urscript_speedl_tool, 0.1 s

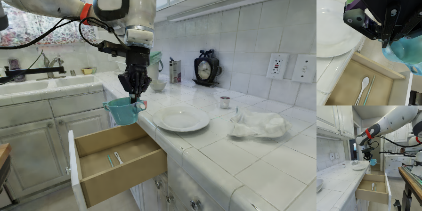R -82 165 473, -13 97 -22, -57 -26 -78, 4. Camera 495, -1 36 93, 100 4 0

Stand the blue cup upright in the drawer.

speedl(in_tool([-0.242, 0.073, 0.090, -0.01, -0.08, 0.40]), a=5)
rq_move(254)
